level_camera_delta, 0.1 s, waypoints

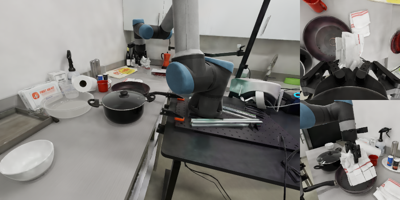R -52 206 1001, 10 97 20, 43 -23 88, 50. Camera 444, 3 46 89, 100 -6 0

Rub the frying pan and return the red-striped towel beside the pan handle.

R503499504500500500460
